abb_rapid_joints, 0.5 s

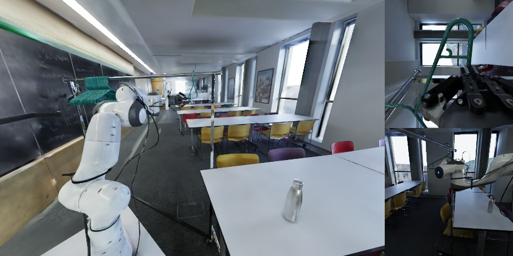R joints 27 23 12 -73 -94 83 7, 172 -692 660, -85 -52 1, 0 0 -100, 8. Camera -514 35 732, 65 -70 -28, -74 -67 -3
MoveAbsJ [27.4,23.5,12.2,-73.4,-93.8,82.9,7.1], vmax, fine, tool0;
g_MoveTo 8.3;

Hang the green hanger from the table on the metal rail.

MoveAbsJ [27.2,23.4,12.3,-75.3,-93.3,82.8,8.8], vmax, fine, tool0;
g_MoveTo 0.1;
